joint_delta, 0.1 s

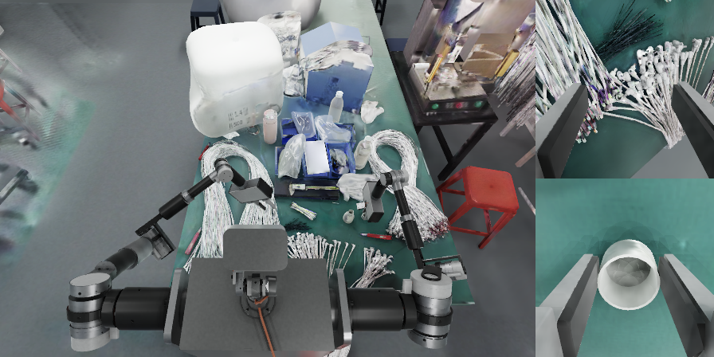R joints 131 -57 -112 -77 41 108 -78, 495 -455 32, 0 -1 -100, 100 0 0, 29. L joints -127 -90 144 -91 -56 84 -51, 464 -19 159, -14 -58 -80, -18 -78 59, 43. Camera -147 -21 1301, 55 0 -84, 1 -100 0

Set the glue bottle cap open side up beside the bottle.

R501499499506500500498495 L498501500500499506502501
